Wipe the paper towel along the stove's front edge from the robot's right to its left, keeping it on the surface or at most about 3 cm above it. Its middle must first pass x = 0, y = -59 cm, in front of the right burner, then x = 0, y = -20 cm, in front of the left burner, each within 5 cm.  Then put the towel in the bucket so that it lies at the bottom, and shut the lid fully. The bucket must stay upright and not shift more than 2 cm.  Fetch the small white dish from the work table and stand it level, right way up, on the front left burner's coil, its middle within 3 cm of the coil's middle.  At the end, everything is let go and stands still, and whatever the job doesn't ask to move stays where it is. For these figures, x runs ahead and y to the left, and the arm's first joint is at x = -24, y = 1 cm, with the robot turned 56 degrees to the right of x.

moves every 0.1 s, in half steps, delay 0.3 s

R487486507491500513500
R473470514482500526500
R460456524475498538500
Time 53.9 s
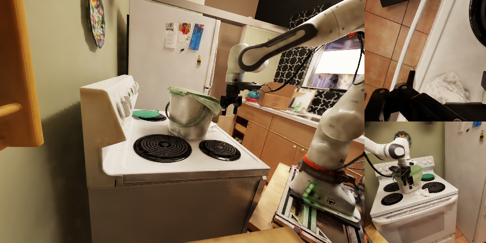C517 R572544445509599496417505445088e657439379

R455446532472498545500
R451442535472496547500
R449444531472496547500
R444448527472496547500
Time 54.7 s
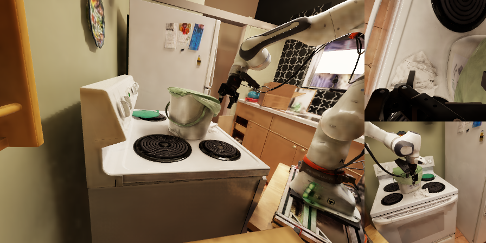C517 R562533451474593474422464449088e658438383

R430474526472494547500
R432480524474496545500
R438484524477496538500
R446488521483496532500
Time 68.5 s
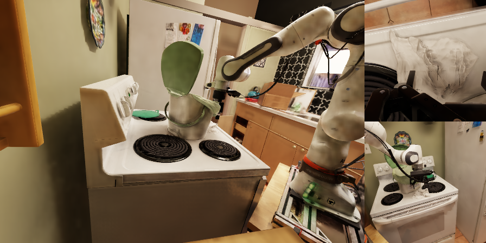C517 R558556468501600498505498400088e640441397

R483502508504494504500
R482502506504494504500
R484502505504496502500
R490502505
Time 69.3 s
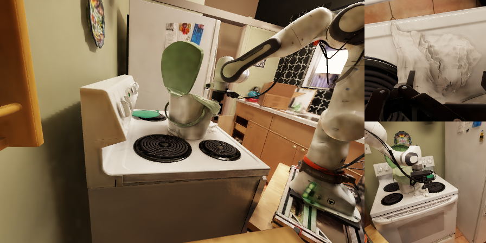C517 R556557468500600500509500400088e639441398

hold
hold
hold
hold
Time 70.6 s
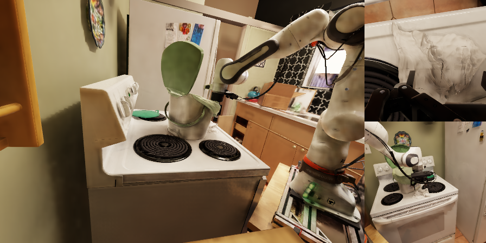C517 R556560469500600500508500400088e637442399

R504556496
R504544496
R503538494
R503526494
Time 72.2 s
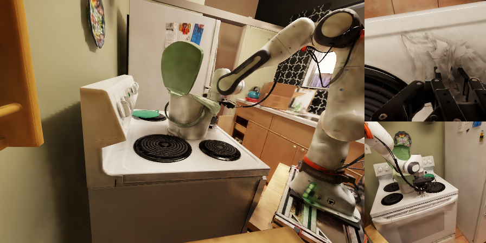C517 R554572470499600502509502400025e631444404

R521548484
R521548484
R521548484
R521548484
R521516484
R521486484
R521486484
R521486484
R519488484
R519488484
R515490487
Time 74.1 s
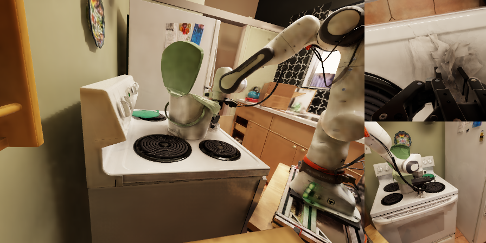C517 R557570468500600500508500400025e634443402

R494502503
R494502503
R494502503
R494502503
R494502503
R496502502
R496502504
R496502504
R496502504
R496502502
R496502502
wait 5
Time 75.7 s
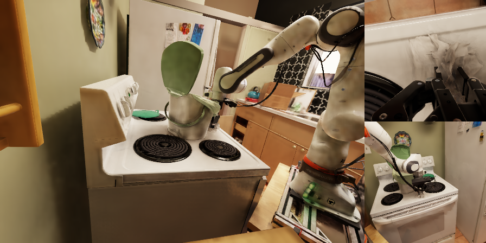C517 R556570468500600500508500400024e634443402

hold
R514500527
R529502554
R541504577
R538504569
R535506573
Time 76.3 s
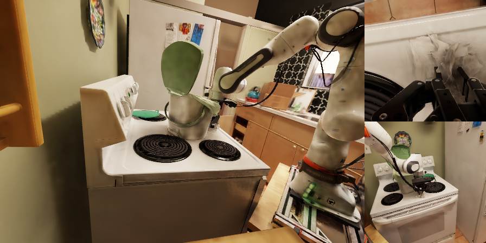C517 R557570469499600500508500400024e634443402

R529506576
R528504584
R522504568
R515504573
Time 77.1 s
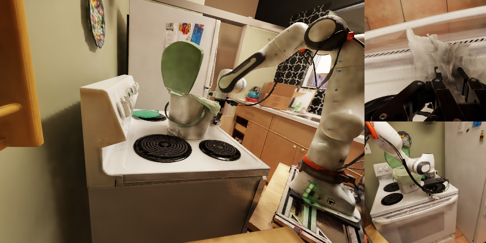C517 R565571492498600502507502400024e631446411

R491504579495500494490
R486502588496500496490
R489502573
R486504572
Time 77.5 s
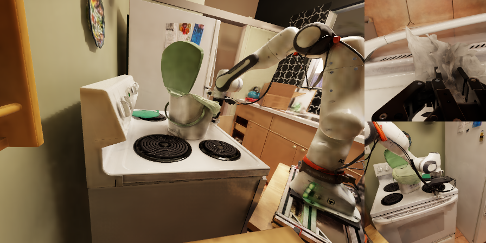C517 R565571504498600502508502400024e628450417

R486504570496498496490
R494502525495498494490
R504502482495500494490
R516502436
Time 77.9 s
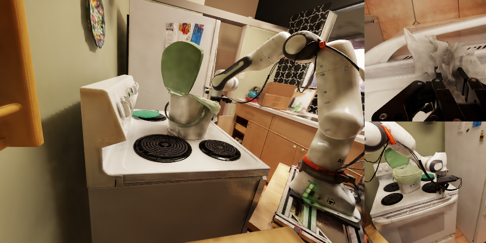C517 R563571516498600501508502400024e624455423

R524500407
R532498383
R530498393
R536498388
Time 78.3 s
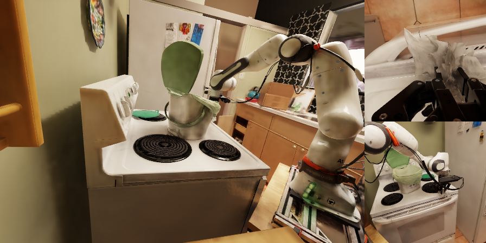C517 R562572517498600501508501400024e623456425

R538498386
R541498380
R539498398
R541498394
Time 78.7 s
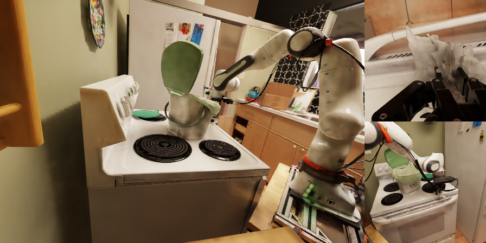C517 R564571505498600499509499400024e626452419

R543498394
R546498385
R541498402
R541496398
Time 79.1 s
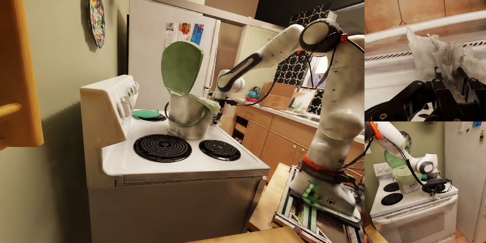C517 R567571493498600498509498400024e631447412

R543496396
R544496388
R539496404
R539496402
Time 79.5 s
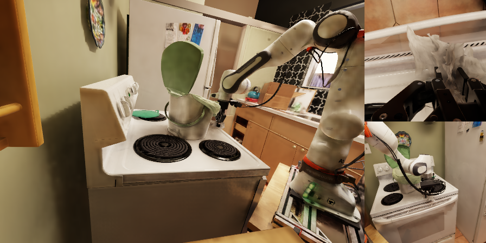C517 R570571481499600498509498400024e636443405

R541496400
R542496392
R538496408
R539496404
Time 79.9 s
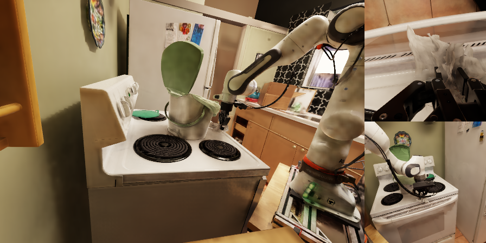C517 R573572467499600498509498400024e642440397

R539496402
R541496394
R536496410
R538496406
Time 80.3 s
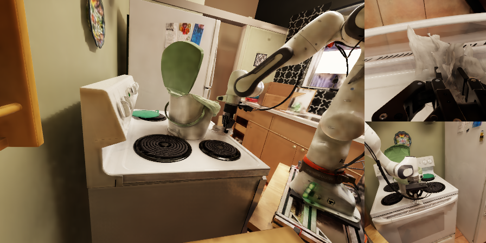C517 R575572456500600498509498400024e647439391

R537496404
R537496398
R534496411
R533496417
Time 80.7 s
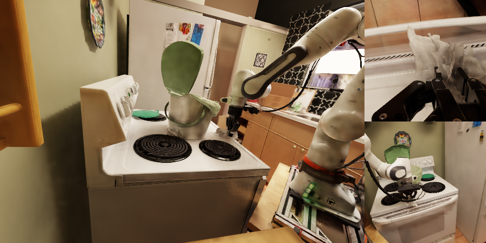C517 R579572443501600498509498400024e654438383

R532496427
R528496433
R527496439
R523496446
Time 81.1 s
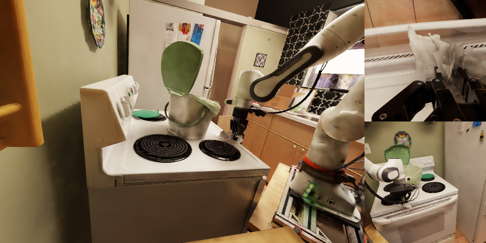C517 R581571434501600499510499400024e660439378

R522496454
R522496458
R520496460
R520498460
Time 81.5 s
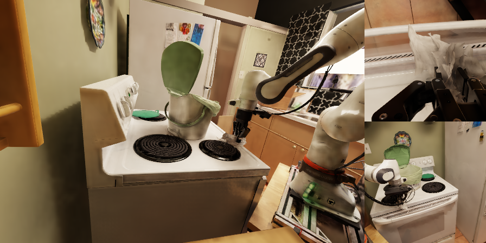C517 R583571427500600500510500400024e665440374

R520498460
R521498464
R519498468
R518498472
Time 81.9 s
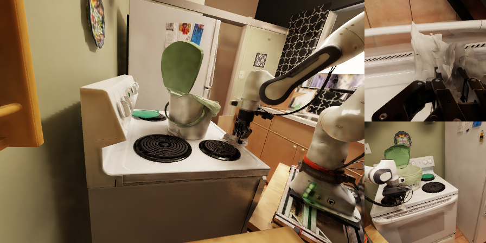C517 R584571424499600500509500400024e668440372

R518498476
R516500476
R516500478
R514500481
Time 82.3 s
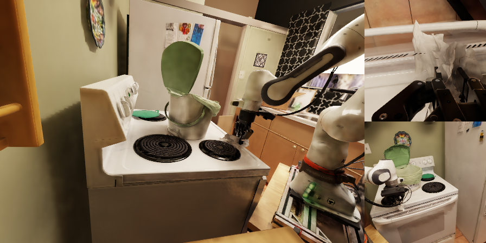C517 R584571423499600500509500400024e670441371

R511500487
R507500493
hold
hold
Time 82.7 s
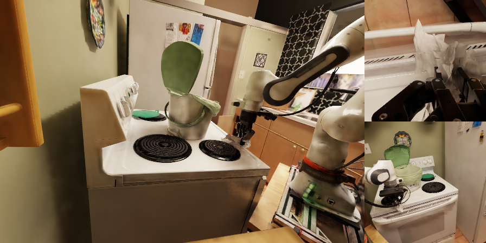C517 R586571420500600500508500400024e671441370

hold
R496500504
R496500504
R496500502
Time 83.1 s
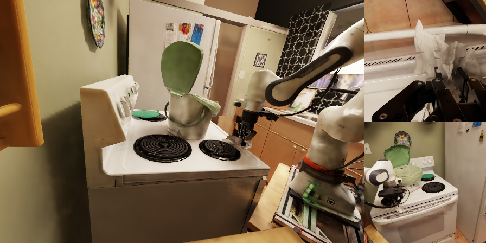C517 R587571420500600500508500400024e673442369

R496500502
R496500502
R496500502
R496500502
R496500502
R496500502
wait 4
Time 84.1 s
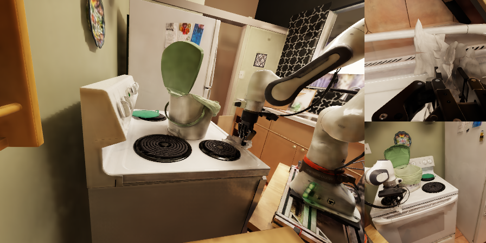C517 R586571420500600500507500400024e673442370

hold
hold
hold
R498450502
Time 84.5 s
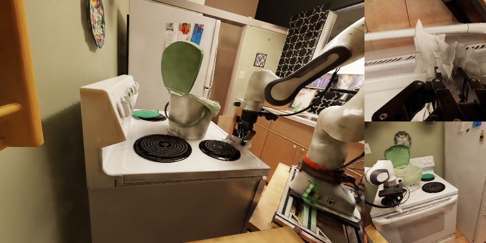C517 R586571420500600499507499400024e672442370

R496402504502502502490
R493356507502506502490
R495328509504508504490
R499318508504510504490
R503320510504512502490
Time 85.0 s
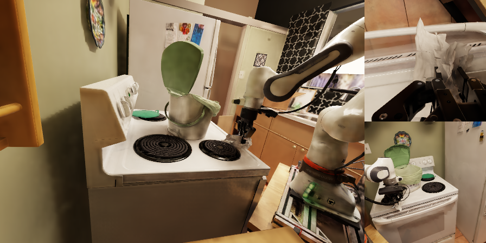C517 R585565420501600498508498400024e674442369

R501326510504512502490
R495332512504514500490
R468346521504514500490
R442356527504514498490
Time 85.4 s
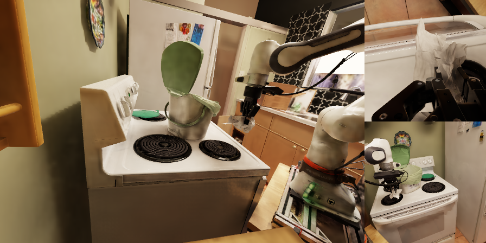C517 R583540421500600498506498400024e684447363

R425396533504512496490
R411430534501510494490
R405458535499510492490
R422478527499508490490
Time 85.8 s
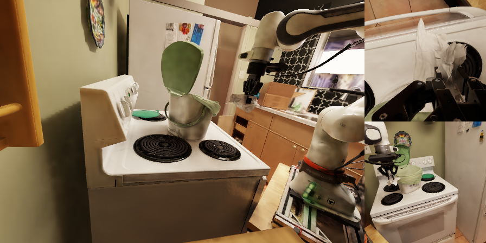C517 R577514423496600500502500400024e683446364

R422484527499508492490
R418486526501508494490
R410484526504508496490
R424486523504506496490
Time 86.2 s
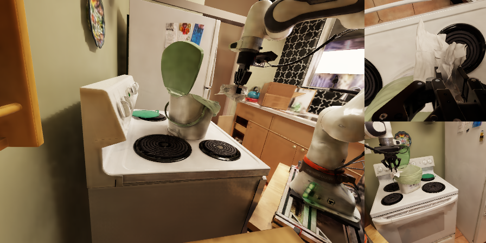C517 R564509427498600499500499400024e672441371

R418488524504506496490
R412488526502506498490
R404486529502506498490
R418488524502506498490
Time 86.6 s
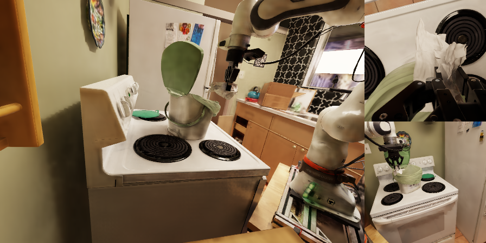C517 R553508430499600499500499400024e661439377

R416490524502506498490
R412490524502506498490
R404488525502506498490
R419488519502506498490
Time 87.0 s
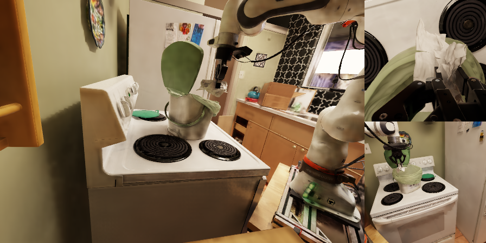C517 R543507433499600499499499400024e652439383

R425512519500506496490
R429532516500506496490
R429550516500506498490
R443540511
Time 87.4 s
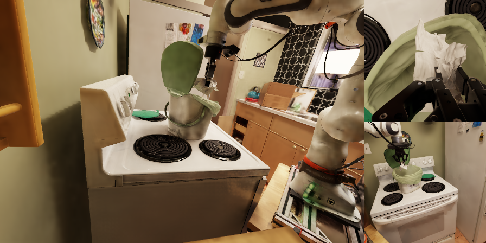C517 R531507437499600500498500400024e642440389

R456552506
R470562501502504502490
R480574498504504502490
R488566495504504504490
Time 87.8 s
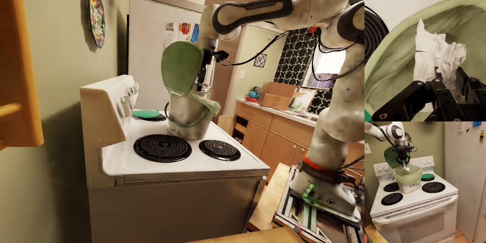C517 R523515440501600499497499400024e633442394

R495574492504504502490
R499578492
R501586492504504500490
R501572492
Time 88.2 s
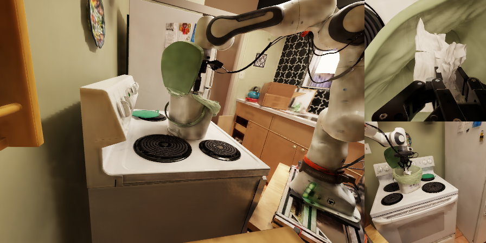C517 R520525441502600498497498400024e629443397

R501574492504504498490
R501578494504504496490
R501584494503504494490
R501572494501504494490
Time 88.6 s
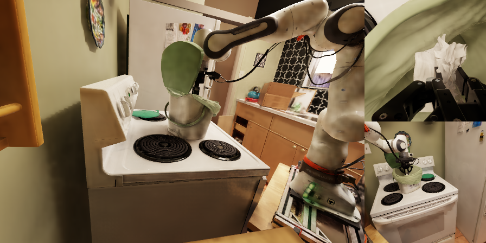C517 R520538441503600498497499400024e627445398

R499566494502504496490
R497554494504504498490
R497546494504504498490
R497538492504504498490
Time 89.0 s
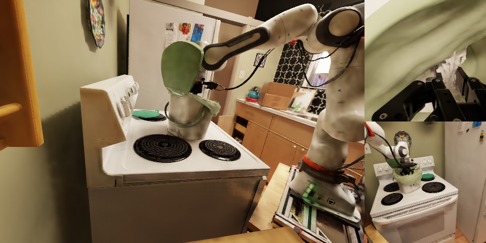C517 R522550441508600498497498400024e623447401

R497530492
R495524492
R495520494504504502490
R495518494
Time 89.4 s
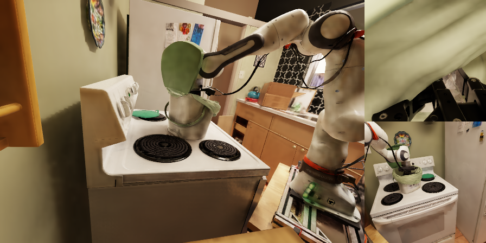C517 R522557441512599498497498400024e620449403

R497516492
R497516492504504502490
R497512492
R495506492
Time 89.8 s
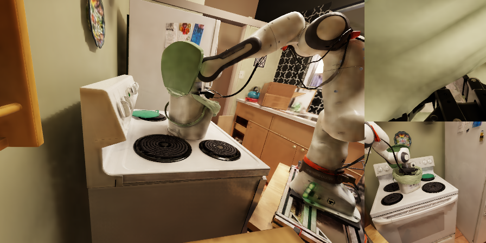C517 R522561442513599498497498400024e618450404

R495502492502504504490
R495498492502504504490
R495498492502504504490
R495496492502504504490
